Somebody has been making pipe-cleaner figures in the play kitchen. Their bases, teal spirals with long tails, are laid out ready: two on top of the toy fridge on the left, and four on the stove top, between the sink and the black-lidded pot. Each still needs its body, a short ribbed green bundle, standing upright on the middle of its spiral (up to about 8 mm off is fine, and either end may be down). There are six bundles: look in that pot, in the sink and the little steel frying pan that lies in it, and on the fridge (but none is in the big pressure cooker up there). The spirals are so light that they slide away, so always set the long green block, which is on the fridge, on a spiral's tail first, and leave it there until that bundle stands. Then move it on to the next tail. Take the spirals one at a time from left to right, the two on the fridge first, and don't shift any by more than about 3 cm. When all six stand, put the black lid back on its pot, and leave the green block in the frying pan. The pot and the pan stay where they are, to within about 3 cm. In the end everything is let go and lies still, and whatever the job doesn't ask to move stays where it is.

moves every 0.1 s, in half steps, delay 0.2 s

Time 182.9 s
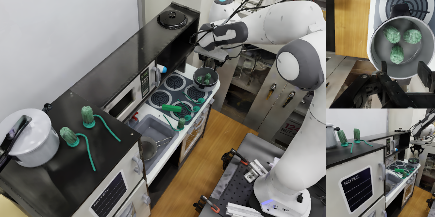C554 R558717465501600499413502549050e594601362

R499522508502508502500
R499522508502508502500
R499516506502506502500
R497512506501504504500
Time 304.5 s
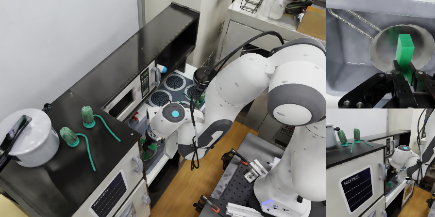C554 R481743378471594518448500415015e573602342

R477520503
R479516503
R481514505
R481512503
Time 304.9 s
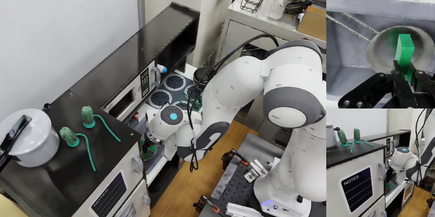C554 R480745377471594519447501415015e571603342

R481512503
R484512502
R488510500
R494506501
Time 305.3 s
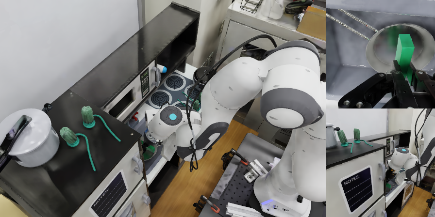C554 R478746378470594519447501415015e570604342

hold
hold
R502496500
R502496500
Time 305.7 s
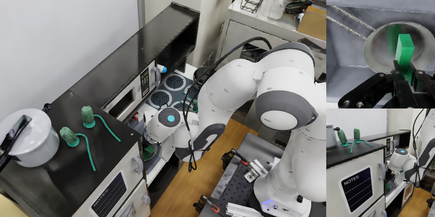C554 R477747378470593520446501416015e568605342

R502496498
R502496498
R502496498
R502496498
R502496498
R502496498
R502496498
R502498498
R504498499
R504500499
R504500499
R504500499
R506506499
R506512499
R504512499
R502516500
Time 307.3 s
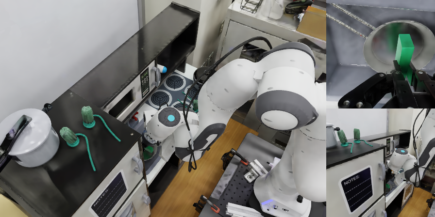C554 R477747378470593520446501416015e568605342

R502520500
R500520502
R498526502
R496530501
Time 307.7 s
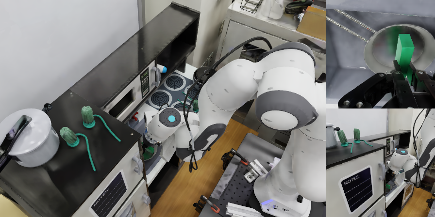C554 R478747378471594519447501415015e568605342

R496528501
R496530501
R493530503
R493526505
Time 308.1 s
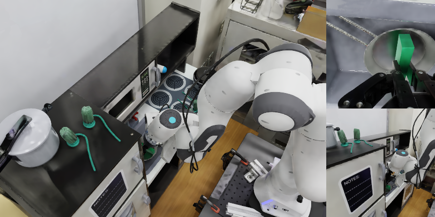C554 R479750377471594519447501415015e566606342

R491524505
R491522505
R491518505
R491516505
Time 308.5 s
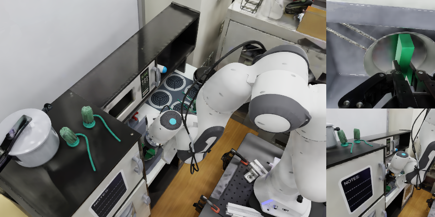C554 R479751377471594519447501415015e565607342

R489516505
R489514505
R489514505
R491514505
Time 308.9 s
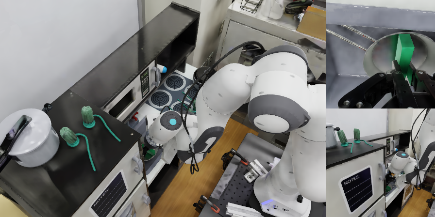C554 R479752377471594519447500415015e564608341

R491510505
R493506505
R495500503
hold
